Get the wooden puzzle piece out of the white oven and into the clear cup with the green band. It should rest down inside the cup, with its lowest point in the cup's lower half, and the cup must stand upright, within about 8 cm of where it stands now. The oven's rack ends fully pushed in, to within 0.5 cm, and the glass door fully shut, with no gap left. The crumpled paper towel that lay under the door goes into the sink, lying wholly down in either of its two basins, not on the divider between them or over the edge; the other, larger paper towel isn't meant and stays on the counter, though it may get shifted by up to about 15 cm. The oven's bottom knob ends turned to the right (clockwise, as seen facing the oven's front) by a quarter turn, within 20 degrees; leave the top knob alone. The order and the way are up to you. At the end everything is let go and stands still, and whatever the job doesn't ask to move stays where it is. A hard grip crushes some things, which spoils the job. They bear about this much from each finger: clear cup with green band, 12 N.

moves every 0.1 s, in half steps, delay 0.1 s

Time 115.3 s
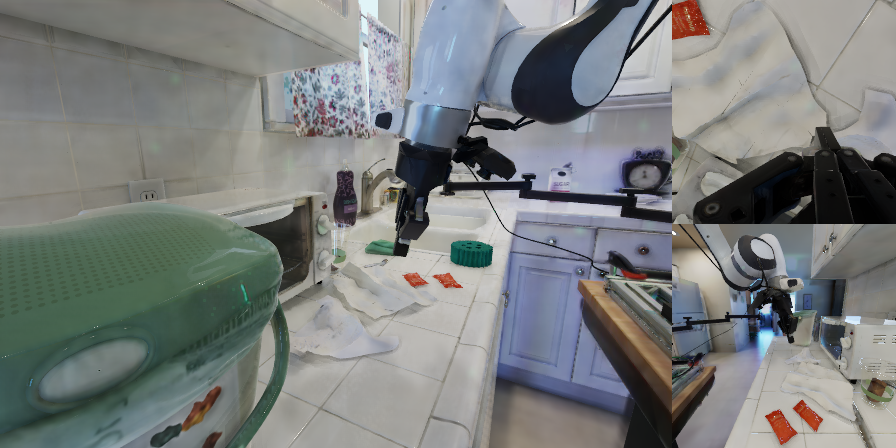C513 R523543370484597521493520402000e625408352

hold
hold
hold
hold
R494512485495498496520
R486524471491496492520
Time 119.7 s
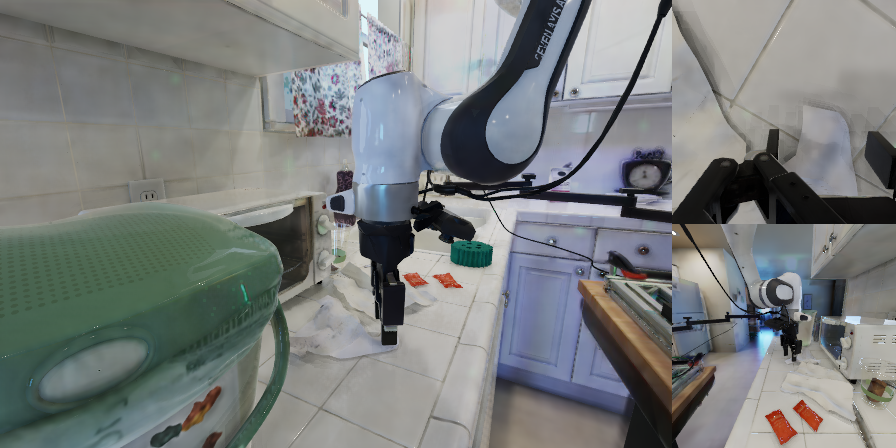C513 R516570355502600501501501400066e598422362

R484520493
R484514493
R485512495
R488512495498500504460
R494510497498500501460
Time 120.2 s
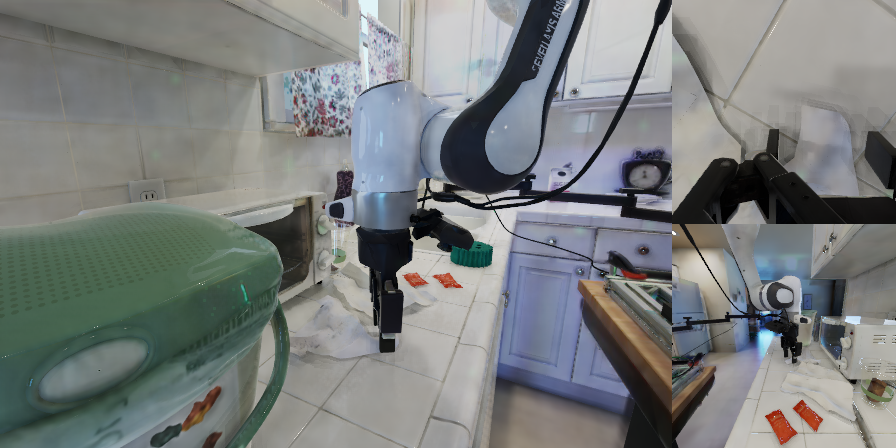C513 R515572354501600500501500400064e596424362

R496506498498500501460
R499502498500500500460
R500498500500500500460
R503498501500500500464
R503498501500500500464
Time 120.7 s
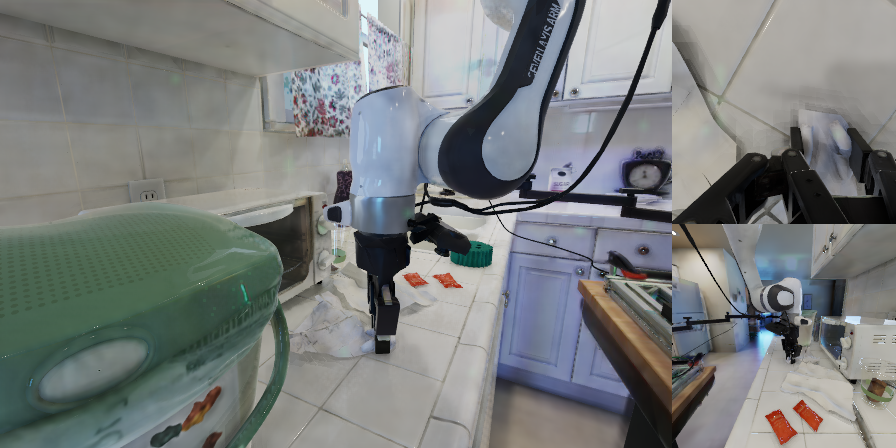C513 R514573354500600500501500400037e595425362

R503498501500500500464
hold
hold
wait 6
R503482501
R503466501
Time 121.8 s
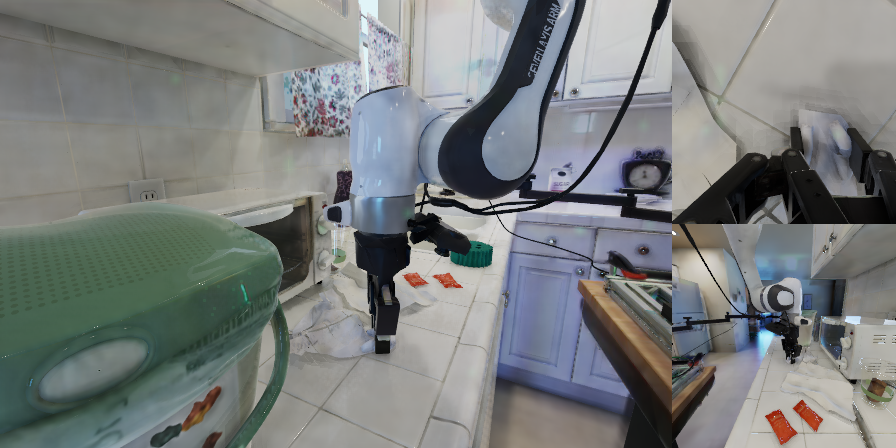C513 R514573354500600500501500400037e595424362

R504450502
R506438503
R517428509504500500490
R525424516507498500490
R535424529511496503490
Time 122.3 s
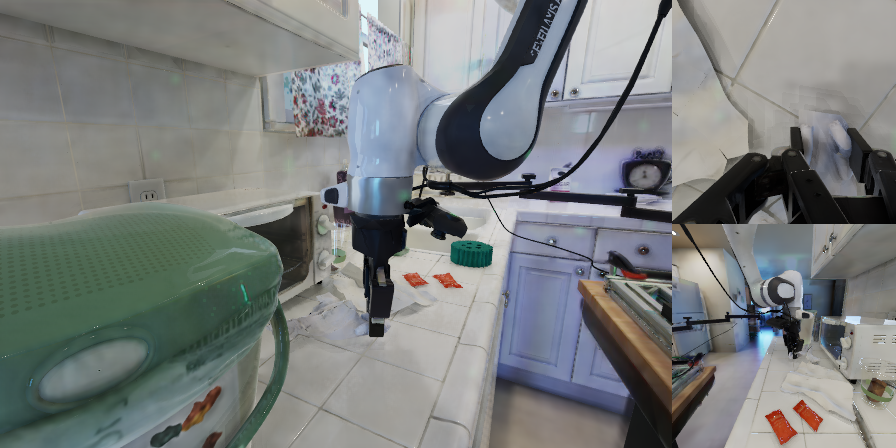C513 R512566356498600502499502400037e599421361

R543424540516496504490
R550424555520496507490
R553422564524498509490
R557416571524500514490
R559412575523502517490
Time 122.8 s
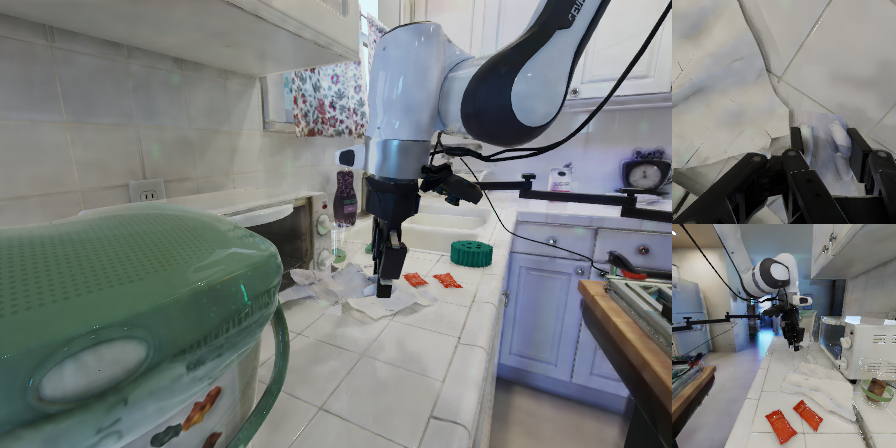C513 R516554364493599511501512401036e611414357

R563404577521502520490
R567400581520504523490
R574394589517504525490
R580392595513506527490
R583396605509504527490
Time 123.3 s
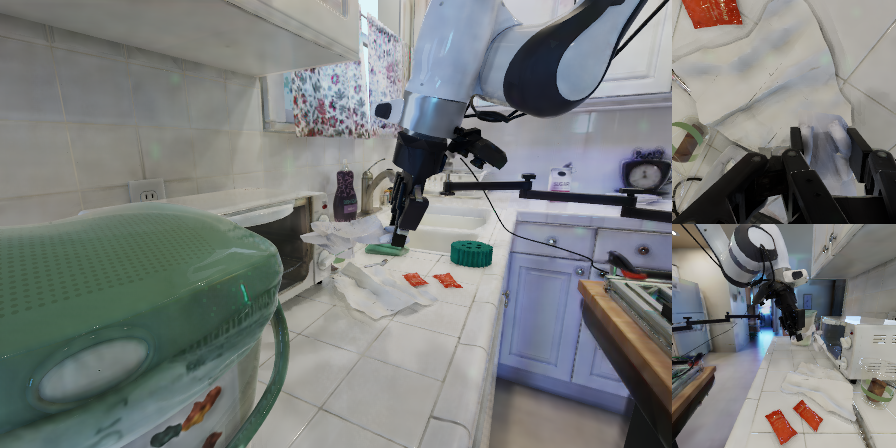C513 R524538379481595523496523403036e629407352

R584402611503500526490
R580418620500498523490
R573430624496496521490
R561450627493494516490
R548466629491492512490
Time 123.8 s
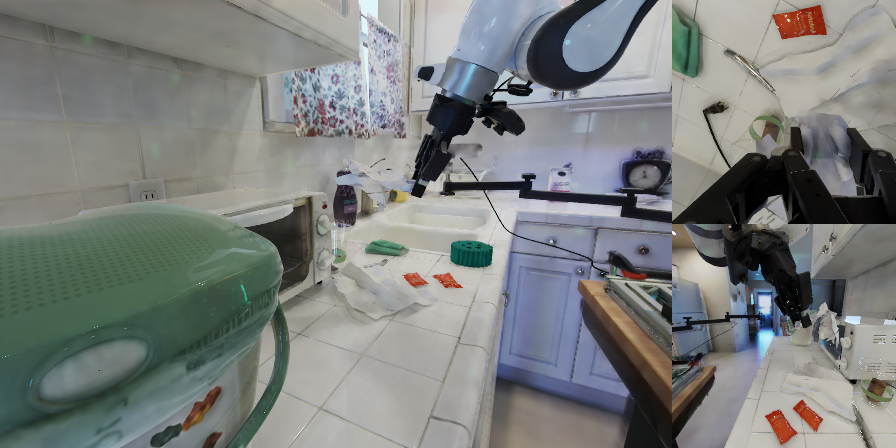C513 R537522403467591525488523403036e649405349

R532482633491490508490
R519492639493490504490
R502498649496492498490
R490508656500494491490
R479516661503496485490
